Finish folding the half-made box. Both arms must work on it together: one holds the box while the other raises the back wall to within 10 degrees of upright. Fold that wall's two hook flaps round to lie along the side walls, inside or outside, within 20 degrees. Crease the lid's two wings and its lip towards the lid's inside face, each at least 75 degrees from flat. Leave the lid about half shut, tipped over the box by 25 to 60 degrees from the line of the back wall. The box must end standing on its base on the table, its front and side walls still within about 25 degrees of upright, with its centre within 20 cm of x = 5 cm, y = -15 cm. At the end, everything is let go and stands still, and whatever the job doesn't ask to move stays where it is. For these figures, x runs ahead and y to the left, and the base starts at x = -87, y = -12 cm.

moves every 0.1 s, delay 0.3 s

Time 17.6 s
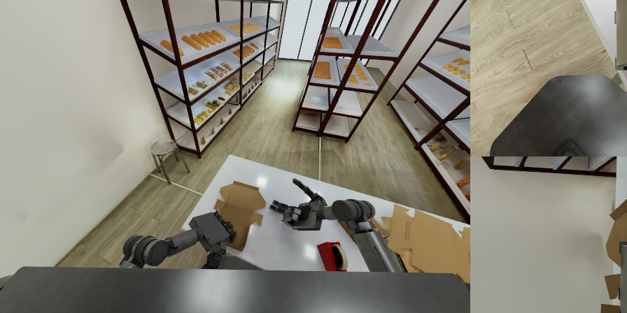C543 R562660352427459555565434537162e596624251 L473683294456578455496548587168e416623229 E500545

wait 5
R498506501499501500500 L500501500
R496512502
R492511503
R489508504e506499503
R485503505e506499504
R484502504
R488493502
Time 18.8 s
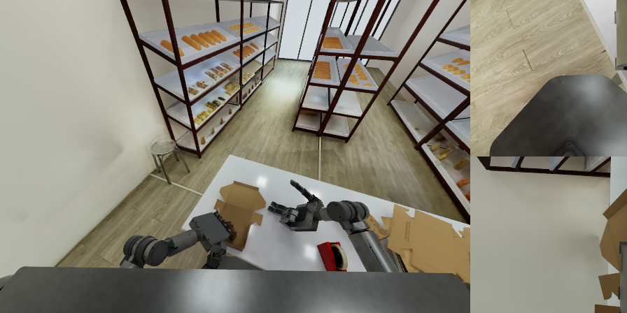C543 R559664353428459556566434537162e595624251 L473683294456578455496548588168e416623229 E500545

R493485501
R493481501e507499503 L499501500
R492479500e509499504
R488480500
R484480501
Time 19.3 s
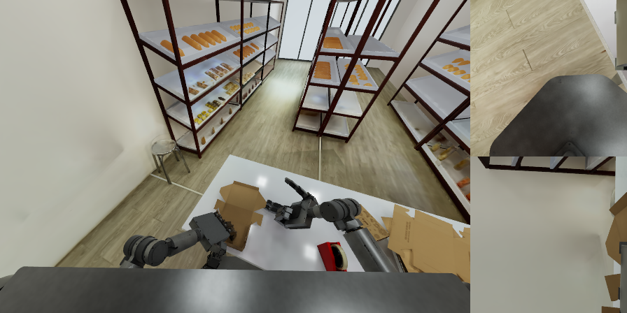C544 R553660353428460556566434537162e595623251 L474682292456578455496548588168e417622227 E500545

R481484503
R480490505e502496509 L500501500
R482494504e506497510
R487497503
R493499502
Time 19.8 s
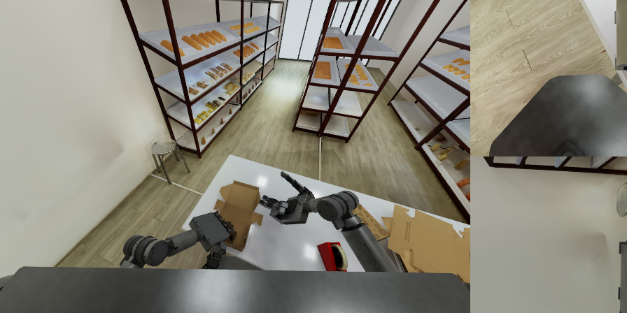C544 R546651354428459556566434537162e595622253 L474682292456578455496548588168e417622227 E500545

hold
hold
L500501500
R507505497500500499500
R515509495
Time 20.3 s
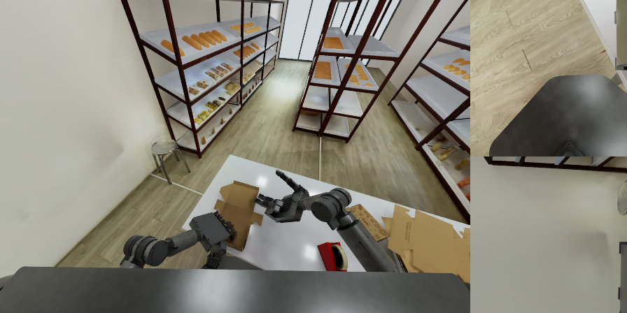C544 R542650355427460556565434537162e596621255 L474682292456578455496548588168e417622227 E500545

R516516494
R514521495e517503494
R507527497e514502496
R502531499
R494520500
R489509502
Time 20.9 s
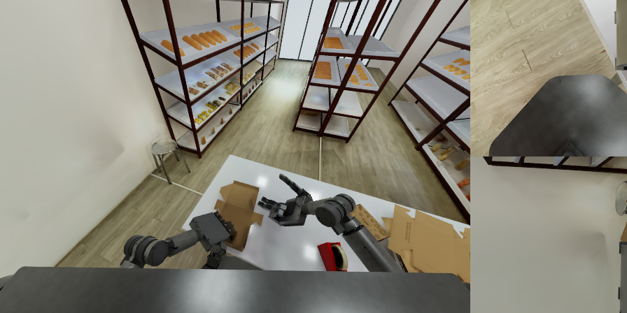C544 R547656353427460556565434537162e600622253 L474683292456578455496548588168e417622227 E500545

R480503505
R475502506
R480493503e498496510
R488486500e504497507
R494479496 L500501500
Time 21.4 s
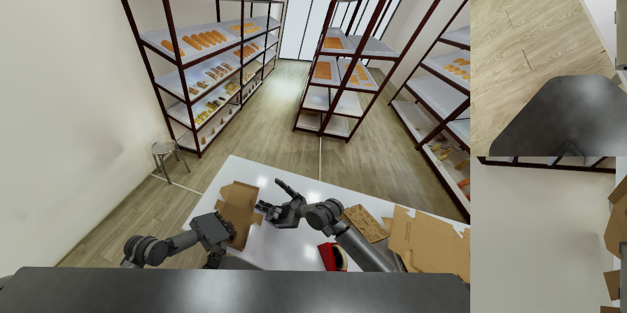C544 R541664354427461556565433537162e598622254 L474683292456578455496548588168e417622227 E500545

R495473493
R494470487
R494471482
R492474477e505502492
R491477475e506502492
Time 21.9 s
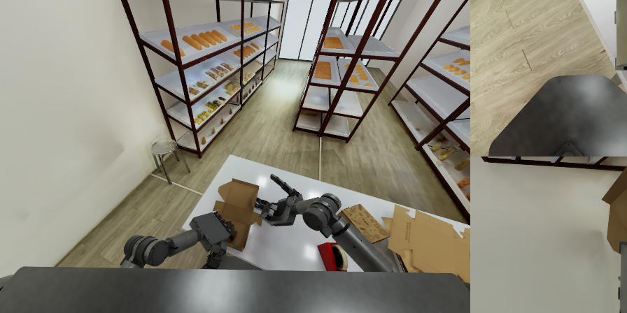C544 R536654353427461556565433537162e598621255 L474683292456578455496548588168e417622227 E500545

R493485477
R493489479
R495493484
R496496489e506501498
R498498493e508500502
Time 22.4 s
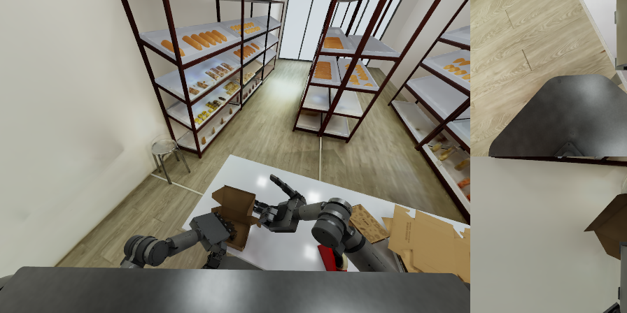C544 R532642341427461556565433537162e598622250 L474683292456578455496548588168e417622227 E500545

R499499495
R500500498
hold
hold
hold
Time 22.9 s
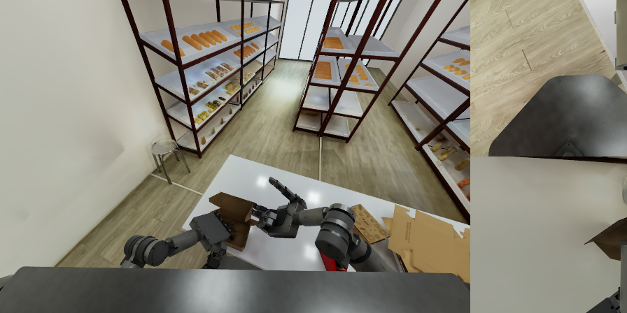C544 R529640336427460556565434537162e599623248 L474683292456578455496548588168e417622227 E500545

hold
R501491504502496500500
R502482507504493500500
R504470513507489500500
R505460517509485501500
R504457518510484502500
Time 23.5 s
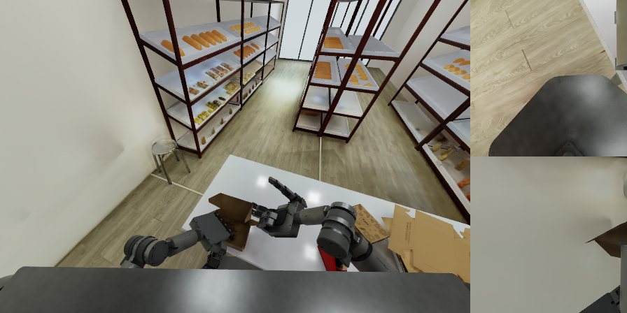C544 R529638337425460552563433539162e600622250 L474683292456578455496548588168e417622227 E500545

R501459515511483502500
R482463503510478500500
R464467491510474499500
R460474481508478499500 L500501500
R463483476505484499500
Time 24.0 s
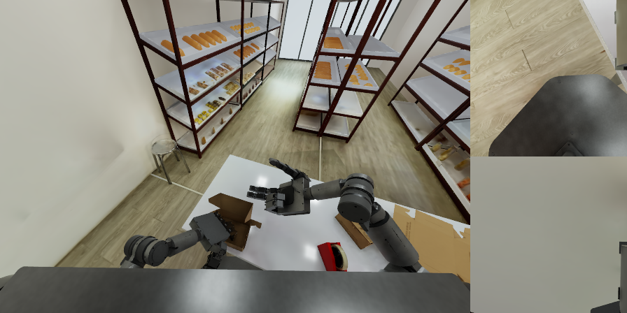C544 R529618343414452518551427545162e607616266 L474683292456578456496548588168e417622227 E500545

R476500474502492500500
R489514477
R495519481
R497518487
R498514492
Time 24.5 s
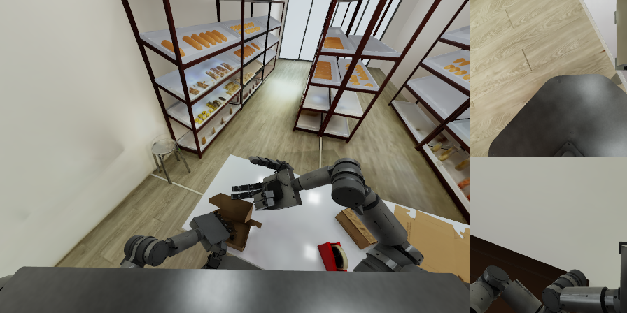C544 R512610333413452487536421550162e603610275 L474683292456578455496548588168e417622227 E500545

R499511495
R500507498
R500505500
R501497500
R502491500
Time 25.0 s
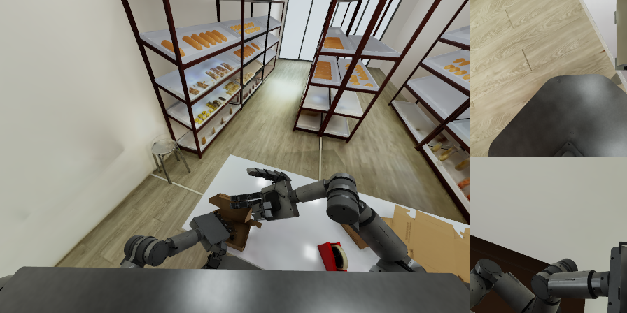C544 R510618328413452488536422550162e603615268 L474683292456578455496548588168e417622227 E500545

R504483501
R506478501
R520483498500503500500
R533491495500506501500
R556498493498517503500
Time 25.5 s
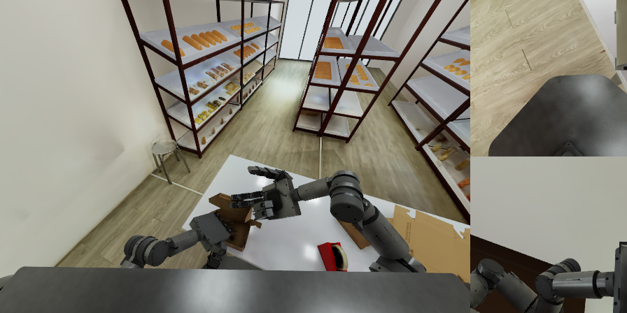C544 R512614328413452488536422551162e604615268 L474683292456578455496548588168e417622227 E500545

R573502491496528504500
R560507495493526502500
R539508502492520501500
R522524510491515500500
R513539513490511499500
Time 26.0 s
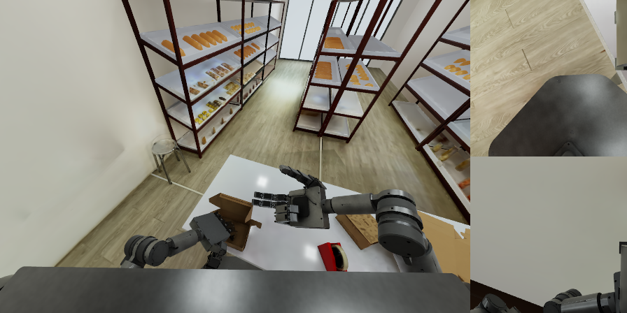C544 R537611325415450517553425540162e613621255 L474683292456578456497548588168e417622227 E500545

R507550511490508499500
R504554510491508499500e491505480
R499556507493507499500e488504479
R493553504495505499500
R490551502496504498500
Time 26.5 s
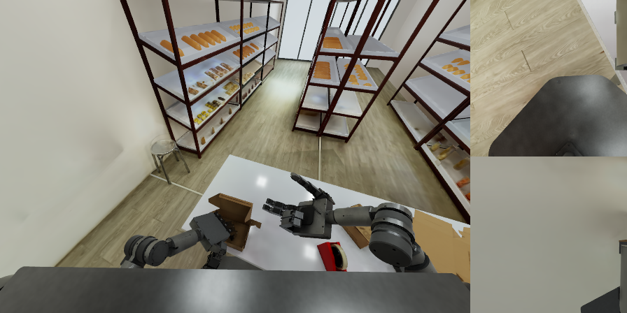C544 R547628331422455544562431538162e613623245 L474683292456578456496548588168e417622227 E500545

R488547502496504499500 L500501500
R492530495497502500500
R496513488
R497502476
R496498465
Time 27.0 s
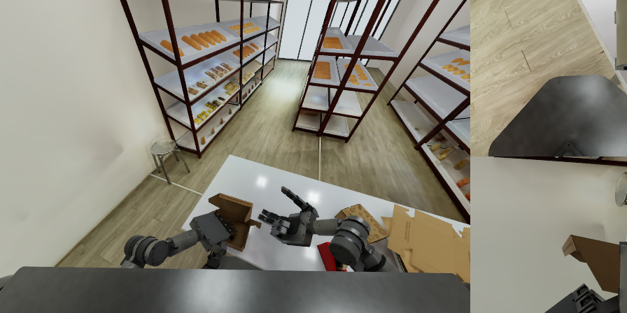C544 R544654333426460555564433538162e607625236 L474683292456578456496548588168e417622227 E500545

R490498471
R486499481
R485499489
R484499492
R487499496
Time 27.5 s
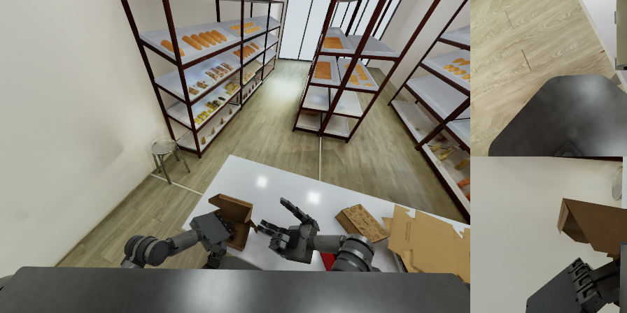C544 R540655321426461555564433538162e606624226 L474683292456578456496548588168e417622227 E500545

R489500497
R495500499
hold
hold
hold
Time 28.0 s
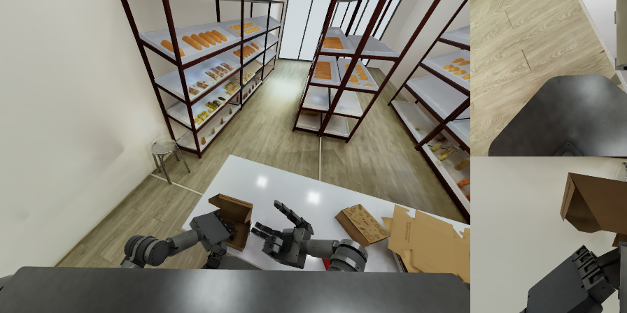C544 R534654318426461555564433538162e602624224 L474683292456578456496548588168e417622227 E500545

R502502497 L500487499
R505504494500498500500 L500473498499499500500
R504507492500495499500 L500461499
R503509492501494499500 L499455499
R498512491500490500500 L496453500
R496516490499486500500 L494452500
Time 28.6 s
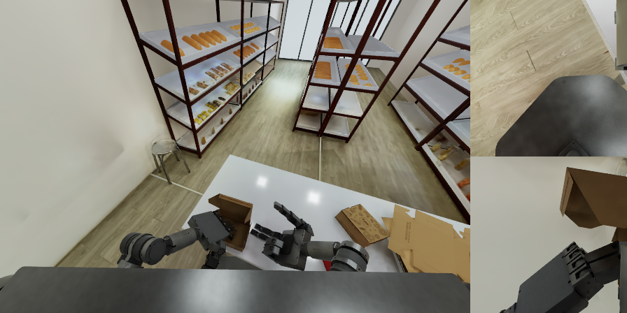C544 R534655316425461553563434540162e603624223 L473676291455577454495549587168e419621227 E500545

R495515493500487500500 L479459510503501497500e489507522
R495514495500489499500 L465466519506502494500e471515528
R495508496500494499500 L443477532510505492500
R495503498 L431484540512506489500
R494502499 L426493548511509494500e389491531
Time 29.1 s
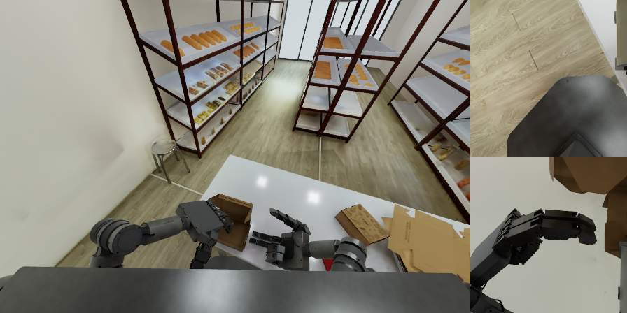C543 R531663313416460536554434552162e609625229 L467653294458579456499548588168e417621235 E500545

R495501500 L440494548509508493500e420484520
R497500500 L468501560504509498500
L492505572500511500500
L504503564500510499500
L507505550499507499500
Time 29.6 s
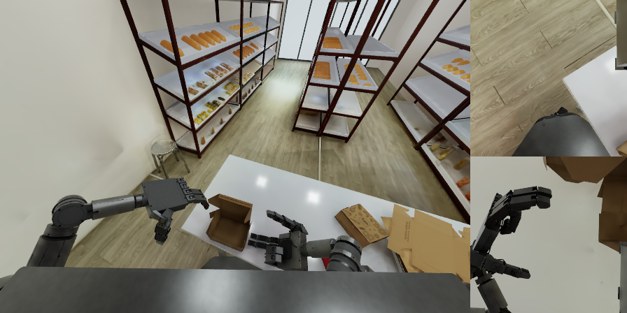C543 R529665313414461533551433554162e609625231 L439648317465590475518532593168e377622254 E500545

L507523524499503499500e521498514
L506537505e518509492
L504530493
L501515490
L495505479
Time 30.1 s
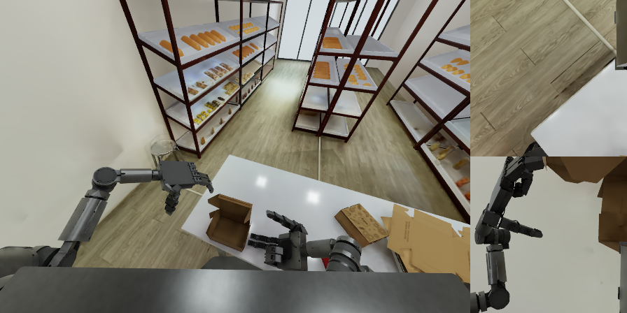C543 R529665313414461533551433554162e609625231 L440653342463591481530531590168e385616273 E500545

L491499469
L496498470
L504499475
L510499482
L514500486
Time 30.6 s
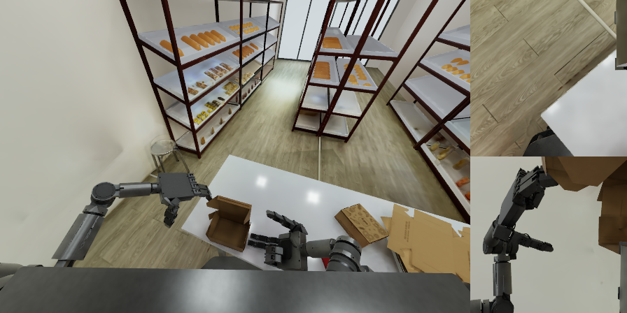C543 R529665313414461533551433554162e609625231 L439661331463591480530532590168e384621263 E500545

L516499489
L516500490
L510500496
L503501500
L487504515
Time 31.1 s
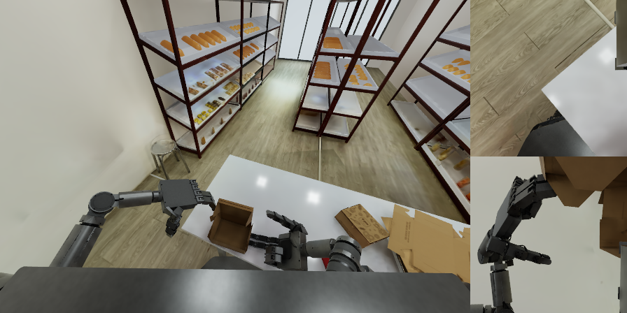C543 R529665312414461533551433554162e609625231 L445661323463591479530532590168e384623257 E500545

L473508528
L476512528
L486515520e507498510
L494527511e513502502
L500538506
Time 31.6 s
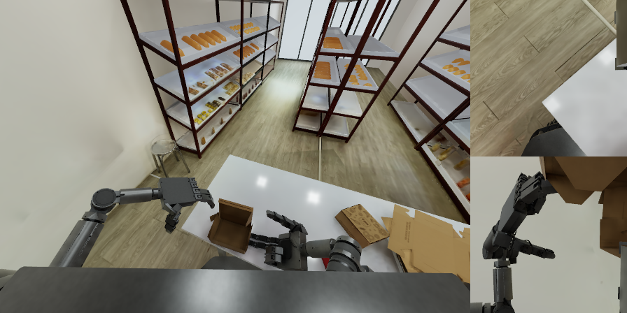C543 R529665313414461533551433554162e609625231 L440664329463591480530532590168e384623260 E500545

L502535502
L502528500
L502514500
L501504499
hold
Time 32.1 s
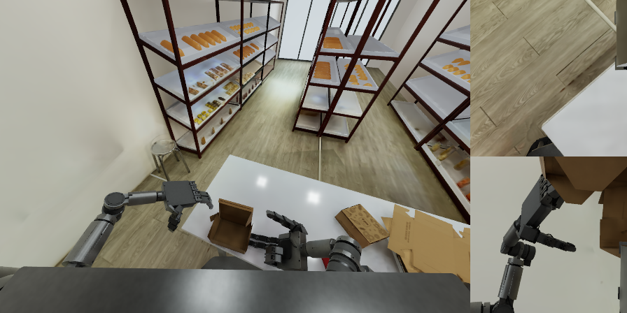C543 R529665313414461533551433554162e609625231 L438679334463591480530532590168e389623261 E500545

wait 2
L504498478500499500500
L508497456501497500500
L509501460
L508501474
L508500485
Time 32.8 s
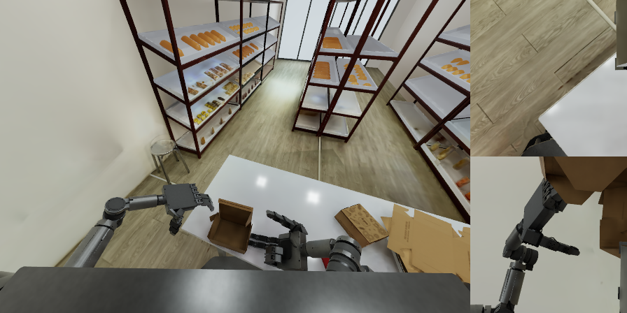C543 R529665313414461533551433554162e609625231 L440680329464591480529532590168e389624256 E500545

L508500490
L507501493
L506500495
L503500498
hold
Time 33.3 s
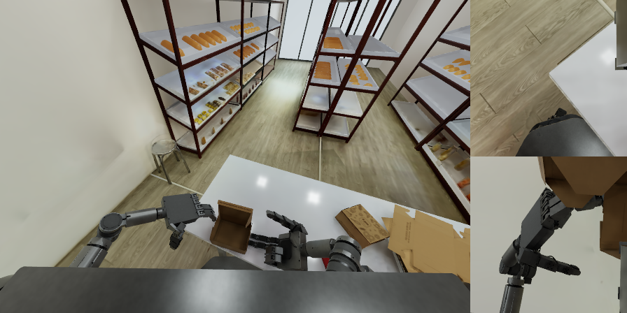C543 R529665312414461533551433554162e609625231 L444680318464591479528532591168e389626244 E500545

hold
hold
R511497501500497501500 L497500501
R521494502500494501500 L494500502
R524486510500497501500 L488498501
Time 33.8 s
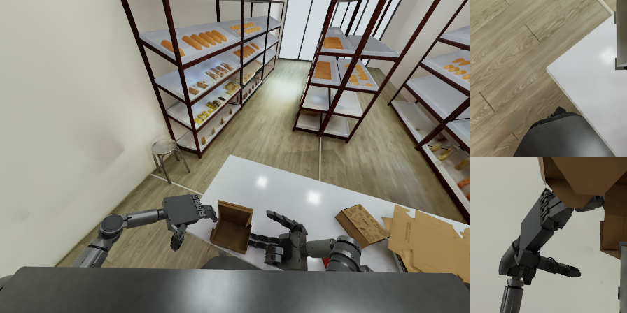C543 R529665312414461533551433554162e610625231 L445680317464591479528532591168e389626243 E500545

R521479516 L484496501
R520468524502501502500 L475489499
R521461528502503503500 L469484495
R516454530502504503500 L464480492500501501500
R511451531502504503500 L461477490
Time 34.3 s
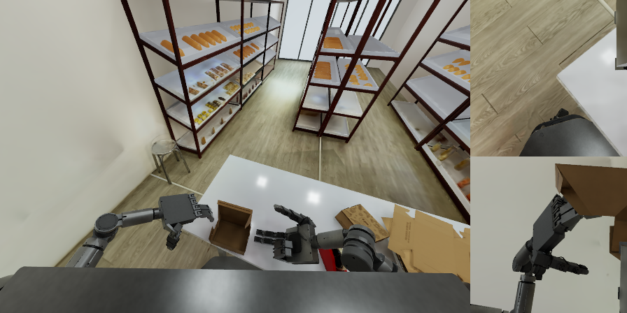C543 R538657317414459529551435556162e616624237 L439679317464591479528532591168e385626244 E500545

R502450531502504503500 L463477491500502501500
R496452530502504503500 L466479491
R485464522502501503500 L475484494e487496497
R476478514501499502500 L483491496e494498498
R465486511501495502500 L492495498
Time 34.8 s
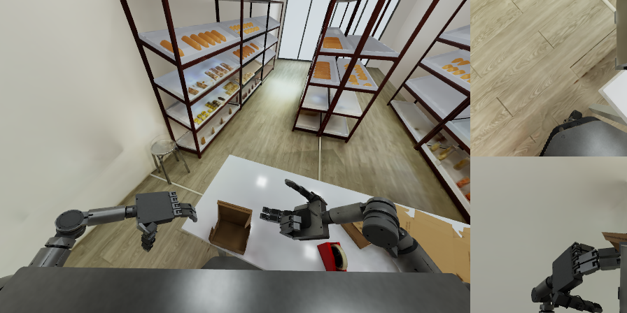C543 R545636331418455535557436551162e618623250 L423668313463591480530532590168e372623242 E500545

R458489509501492503500 L497499500
R468494501501494502500
R480497494501496501500
R488502487
R494505482
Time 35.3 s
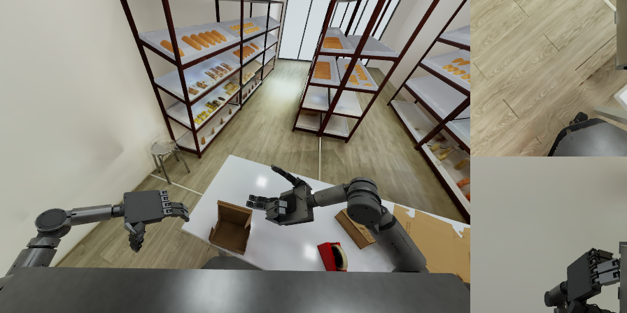C543 R529623340419449529558438553162e610619264 L415663311463591480530532590168e367621241 E500545

R495507479
R495508479
R495510478
R494512478e495508476
R495513481e495506478
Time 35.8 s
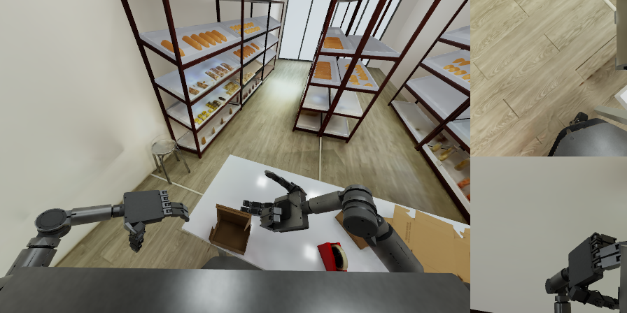C544 R524625329418449526556437554162e608620258 L415663309463591480529532590168e368621238 E500545

R496513484
R497511488
R498509491
R499505496
R500502499
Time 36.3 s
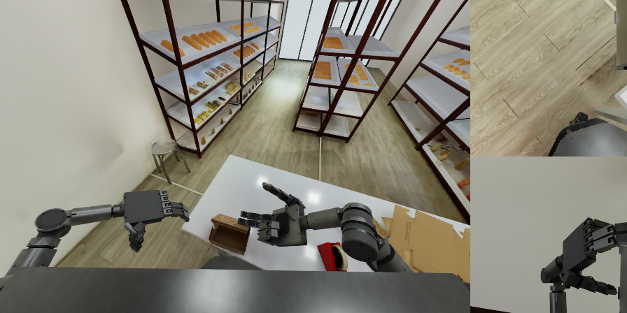C543 R521631323418449526556438554162e606624250 L415663312463591480530532590168e367621241 E500545

hold
hold
R508494500500506501500
R516488501501511502500
R525486501501512504500
R531485502501512505500
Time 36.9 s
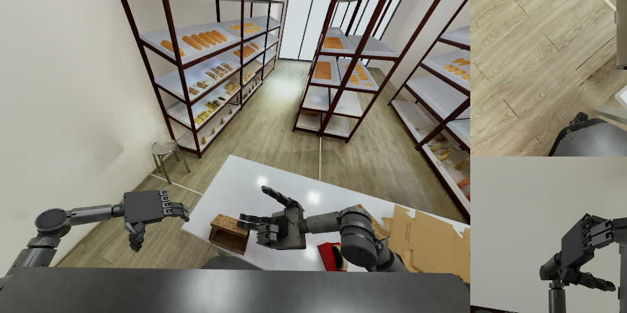C543 R521632321419448528558438553162e606624246 L415663312463591480530532590168e367621241 E500545

R539490502501507504500
R543495501501502504500
R554497501502501504500
R560497498502501504500
R563498497501501503500
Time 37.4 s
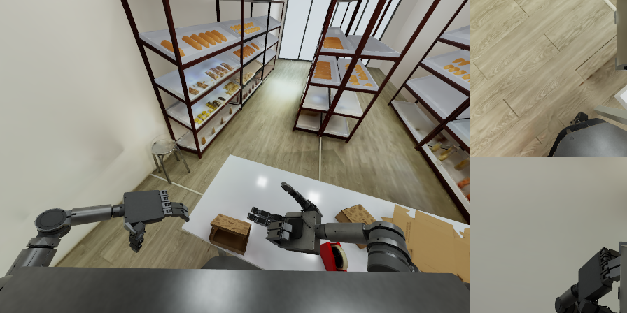C543 R537625322429442539570442541162e611625235 L415663312463591480530532590168e367621241 E500545

R562498495501501502500
R557499496502501502500e526489482
R551500495e520490485
R536500497501500502500
R524500498
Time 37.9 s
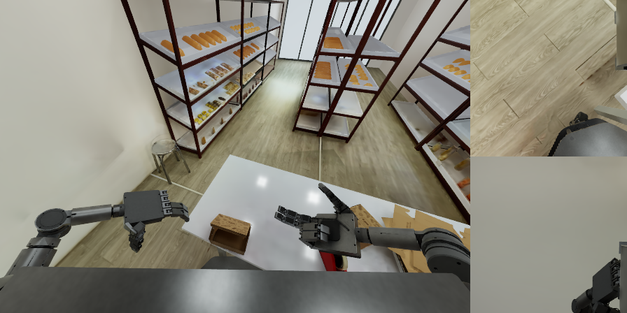C544 R567622317433436536574445539162e630620223 L415663309463591480529532590168e368621238 E500545

R512500499
R504501500
hold
hold
hold
